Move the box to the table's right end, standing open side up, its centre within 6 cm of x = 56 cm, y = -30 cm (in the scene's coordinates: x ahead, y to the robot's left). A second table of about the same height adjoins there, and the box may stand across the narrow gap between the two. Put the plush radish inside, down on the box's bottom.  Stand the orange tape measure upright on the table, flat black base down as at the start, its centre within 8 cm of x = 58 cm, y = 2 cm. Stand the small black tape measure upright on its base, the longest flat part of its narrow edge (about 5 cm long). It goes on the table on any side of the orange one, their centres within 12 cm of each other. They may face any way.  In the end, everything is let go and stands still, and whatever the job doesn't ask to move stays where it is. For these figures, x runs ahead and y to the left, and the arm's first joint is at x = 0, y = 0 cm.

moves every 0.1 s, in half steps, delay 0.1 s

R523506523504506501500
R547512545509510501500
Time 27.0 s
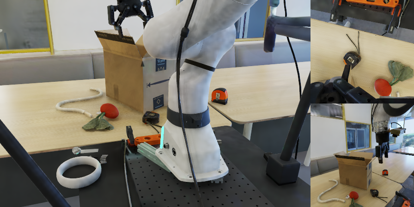C521 R487526482515599500413513453088e545452382

R584526580515520503500
R614538604519526503500
R633550614521528504500
R640558614519526503500
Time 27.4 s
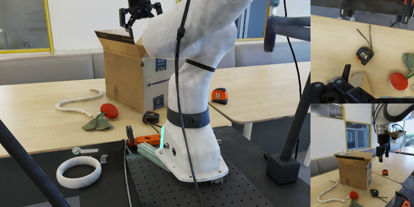C521 R500530495514599506408515465088e542452383

R640562612518524502500
R638566610516524501500
R635568611514524500500
R634570613514524500500
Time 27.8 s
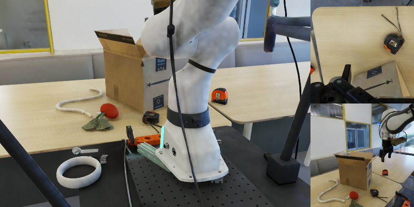C521 R520539511513598513403516480088e535448388

R633574614513526499500
R632578616512528501500
R628584618512530501500
R625584623511534502500
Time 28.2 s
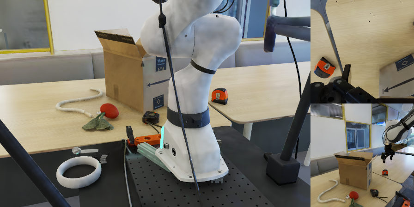C521 R539549526514597519401515495088e530440404

R621588628512540503500
R621594633512542503500
R617600635512546503500
R615606638512548503500
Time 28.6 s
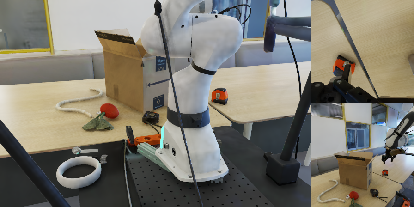C521 R555562542515596523402512516088e531437430

R612610639513550506500
R611612640513552506500
R610614642514552507500
R610614642517552507500
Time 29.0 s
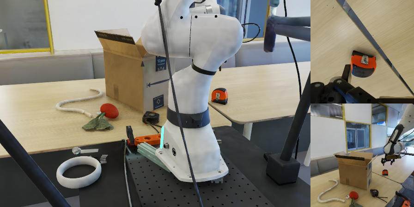C521 R570577559518595524409507541088e535442458

R594600627516546505500
R583584610514540504500
R556552578509526504500
R535524552508516503500
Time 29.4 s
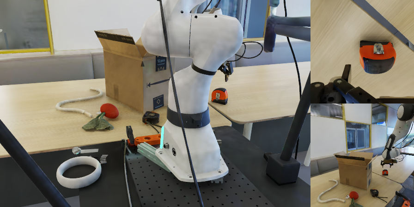C521 R581591573521595525419502559088e539452476

R520504532506508502500
R511492519504504501500
R506490513
R505492511
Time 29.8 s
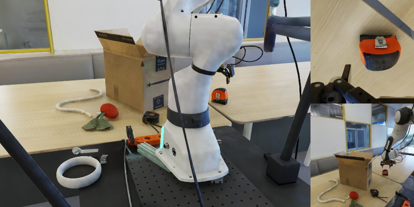C521 R583592576521594526421501561088e540456481

R504494505
R502498504
hold
hold
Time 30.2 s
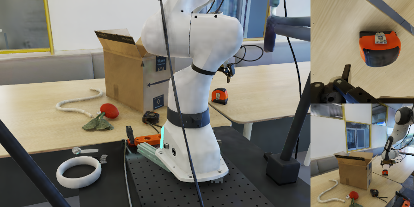C521 R584591577521594526421501562088e540456481

hold
hold
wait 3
R498528503500498500500
R494556508500494500500
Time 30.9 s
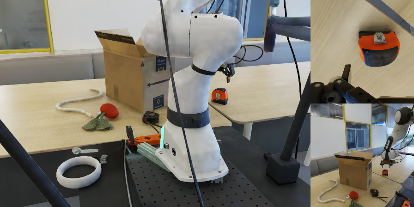C521 R583591577521594526421500561088e541457482

R502580516
R510592521
R520594528
R524592533
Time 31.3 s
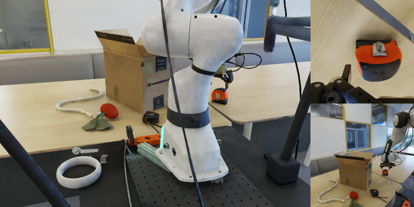C521 R583603578520594527421500561088e543463487

R522576532
R519560529
R513536523
R508518517
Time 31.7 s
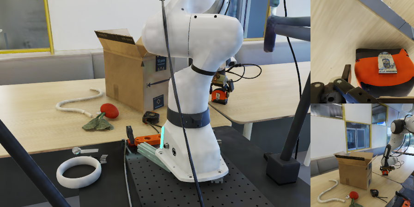C521 R586613581520594527421500561088e545470493

R505504511
R503500507
R502498504
hold
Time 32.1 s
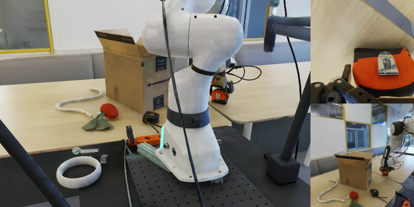C521 R586614583520594527421500561088e545472494

hold
hold
hold
hold
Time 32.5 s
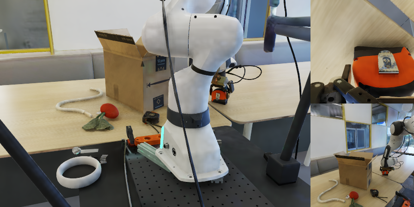C521 R586613583520594527420500560088e545472494

hold
R500502500500500500460
R500500500500502500460
R500500500500502500460
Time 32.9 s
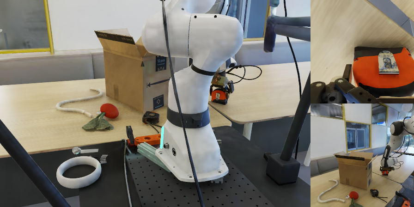C521 R586614583520594527420500559078e545472494

R500500500500500500460
R500500500500500500460
R500500500500500500460
hold
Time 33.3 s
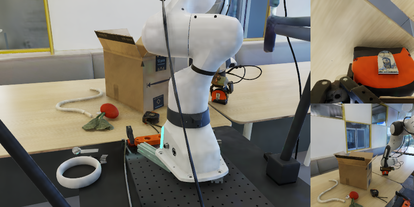C521 R586613583520594527420500560078e545471493

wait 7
R499474497
R496448495
R491400492504500498490
R483352486507498497490
R472310474512494493490
R461288457514492493490
R454282443515490491490
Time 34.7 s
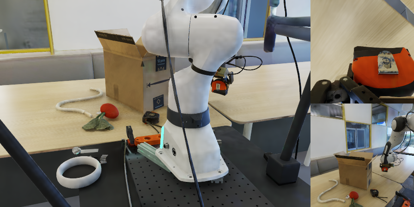C521 R586594587522591535419498558078e542462486

R449284435518488490490
R449290433518488490490
R448296434519490493490
R438308438519492496490
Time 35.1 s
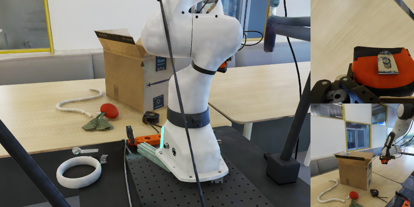C521 R581565584526585545414498552078e536447468

R430320439518494498490
R414338441517496497490
R403354443516496498490
R388374448513498499490
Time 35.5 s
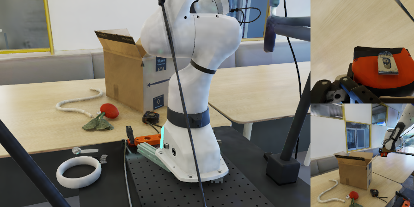C521 R571540580527580554412498548078e534439448

R377388450510500499490
R359408455507500500490
R348424457507502500490
R337442460
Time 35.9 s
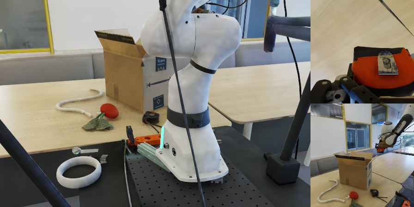C521 R551527577526578557411496546078e532436434

R332454461503504499490
R329462461
R330464467501506498490
R332460471501508498490
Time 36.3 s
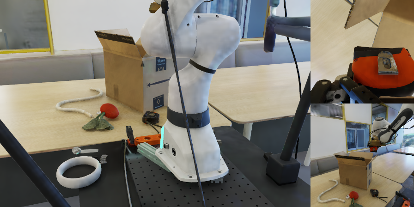C521 R523523573526578557411497546078e529436429

R334456479501508498490
R332454485503508499490
R332456490503508499490
R330462496501510498490
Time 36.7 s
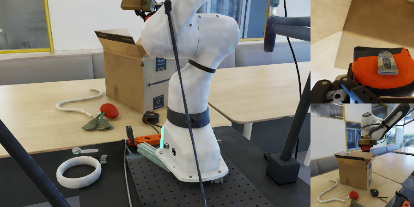C521 R496519569528578556412498547078e525436429

R328466499500510500490
R325468504500510500490
R324468506499508502490
R326472510499510502490
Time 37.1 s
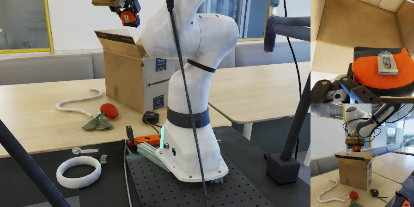C521 R469515566529578555412499548078e519437436

R328476511499510502490
R341490515499512502490
R354504521500512500490
R378526529500514500490
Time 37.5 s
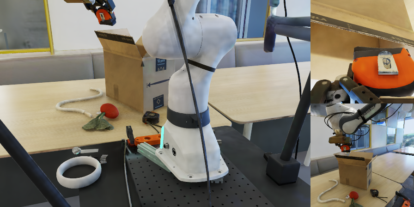C521 R444515564530580553413500550078e511440448

R394544538501514498490
R417566546501516498490
R434584550503518499490
R456606555503518499490
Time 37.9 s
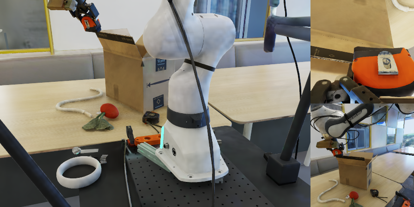C521 R430526567532581549416501554078e502447461

R475622560503520499490
R491636564504520498490
R499646567504520501490
R500652569506520502490
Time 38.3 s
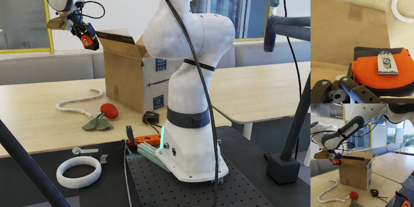C521 R429549573536583542421503562078e494458473

R500654569508518503490
R497654570508518503490
R495654569508518503490
R494654570506518502490
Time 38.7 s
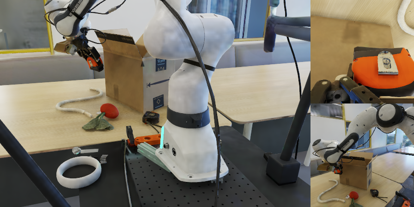C521 R431576581539585537428503569078e489472484

R493654572507518500490
R491632568509514501490
R488610562509512501490
R484560547509508501490
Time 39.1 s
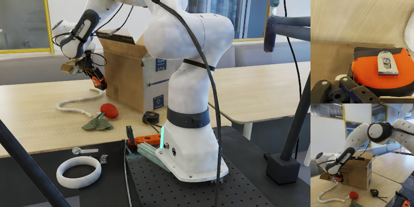C521 R433601587541585532433504574078e484488491

R482516534510504499490
R479486524510502499490
R483472518510502499490
R487472513508502498490
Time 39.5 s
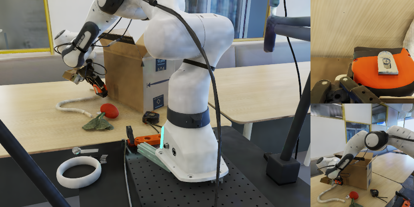C521 R431606591540586533434502575078e482496493

R494478508507502497490
R498484503505502496490
R501490498
R504494498
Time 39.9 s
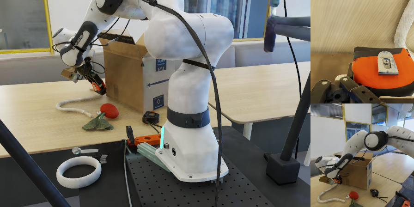C521 R430603592541584535434500576078e481496492

R504496498
R506498499
R504498501
R503500499
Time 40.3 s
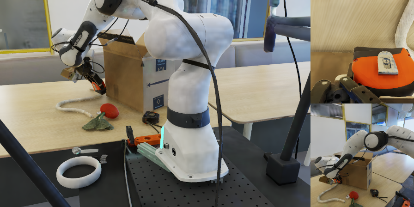C521 R431603592542584535435501576078e480496492

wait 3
R512500508
R524500518
R550500533500502500490
R572500543499504502490
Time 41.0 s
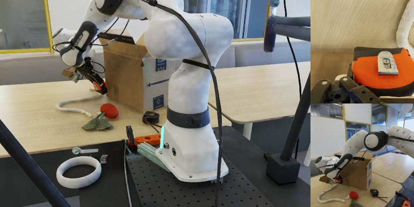C521 R433603593543583535436501577078e482496493

R594500546499510502490
R607500545498512503490
R619500538498516503490
R624500529498516503490
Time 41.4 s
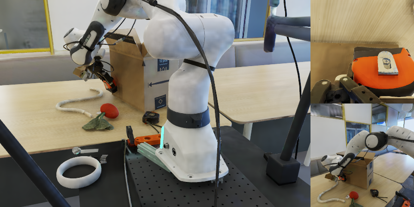C521 R448603601546583531443501582078e486496496

R628498520499518502490
R629498511499518502490
R629498504501520503490
R628498498499522504490
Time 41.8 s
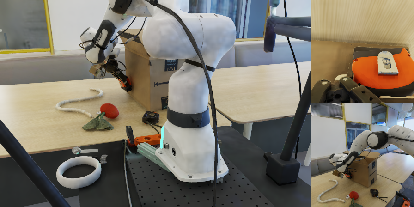C521 R468603606550583525453501588078e493494499

R630498492499522504490
R630498488499522504490
R630498481502524504490
R629498475502524504490
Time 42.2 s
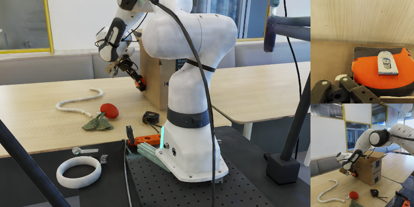C521 R488603607553583518465501594078e499490500

R629498468502524504490
R627498464499524504490
R626498458499524504490
R625498456501524506490
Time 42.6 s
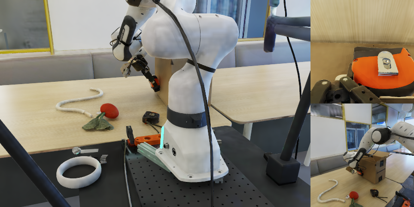C521 R508603605555583511479502598078e506486501

R622498449502526504490
R621498444502526504490
R601496445501522506490
R584496450501518506490
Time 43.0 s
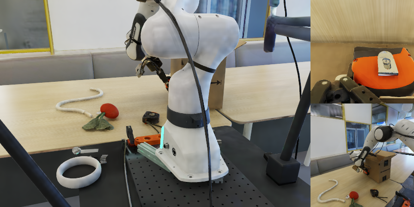C521 R527603600556583503493501600078e511482501

R547496462501510506490
R520496473502504504490
R500498481
R494500484
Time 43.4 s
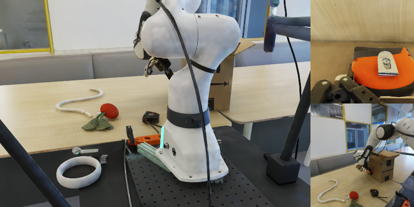C521 R534603597556583500499502600078e514480500

R493500486
R493500488
R495498489
R497496493
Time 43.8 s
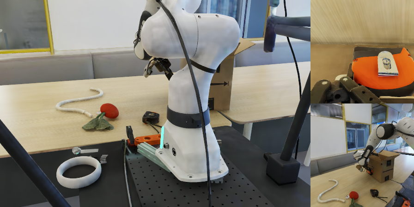C521 R533603596555584500498501600078e514479499

R499496497
hold
hold
R502502504
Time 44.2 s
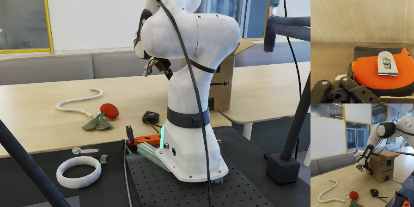C521 R533603595554584501498501600078e515477499

R501502506
R501502506
R501502506
R499502504
R499502504
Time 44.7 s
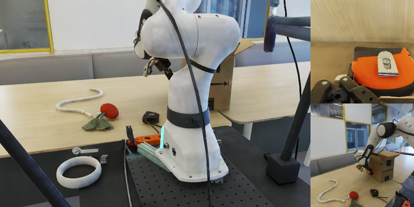C521 R533602595555584501498500600078e514477498

R499502504
R474506485501500503490
R450510467500500507490
R410514436499500512490
R383516408498500513490
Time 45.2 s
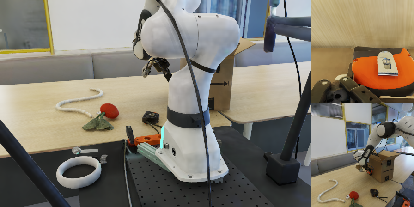C521 R528604593553585502497500600078e513476497

R366510390498502518490
R361506380498502518490
R364502376497504519490
R369502375497504519490
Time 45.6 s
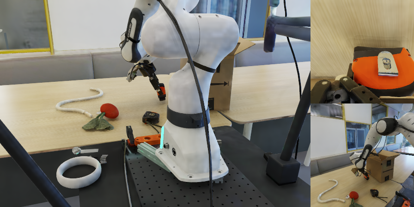C521 R507608579547588503496499600078e508472493

R391500392498504518490
R412500408497504515490
R450496438498504511490
R478492464497504508490
